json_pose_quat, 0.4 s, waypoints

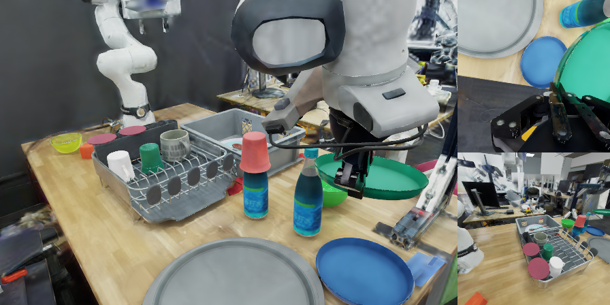R 621 -299 251, 28 11 -95, 90 31 30, 5. Camera 236 -520 515, 51 75 -42, 81 -58 -6
{"arm": {"position": [0.621, -0.299, 0.251], "rotation": [0.086, 0.575, 0.803, 0.128], "gripper": 0.005}}

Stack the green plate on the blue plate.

{"arm": {"position": [0.633, -0.313, 0.234], "rotation": [0.097, 0.580, 0.798, 0.135], "gripper": 0.000}}
